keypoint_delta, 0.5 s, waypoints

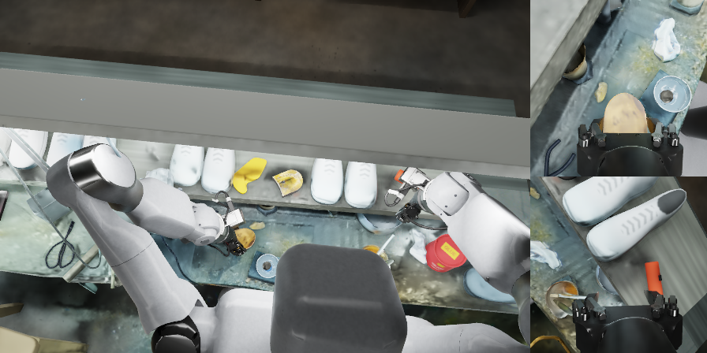R 398 1027 366, 4 96 28, 59 -25 77, 76. L -53 1257 320, 32 94 10, 35 -1 -94, 69. Camera 1360, 2 92 39, 100 -2 0

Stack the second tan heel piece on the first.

R500500500 L592352588498500519502498491
